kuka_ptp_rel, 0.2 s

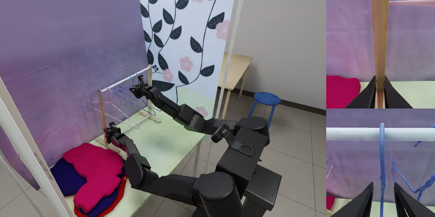R joints -68 7 29 -65 -20 -21 42, 854 -137 380, 100 3 -10, 3 -100 1, 33. L joints 63 -4 -56 38 51 24 4, 891 94 166, 100 -5 0, -5 -100 0, 12. Torso joints 120. Base. Camera 55 581 942, 50 -65 -56, -79 -61 0

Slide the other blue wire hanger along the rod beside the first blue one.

R: PTP_REL {A1 1.14, A2 0.38, A3 0.00, A4 -3.31, A5 0.78, A6 -1.24, A7 2.82}
R: GRIP(34.1)
L: PTP_REL {A1 0.00, A2 0.00, A3 0.08, A4 0.19, A5 0.00, A6 0.00, A7 0.26}
L: GRIP(39.6)
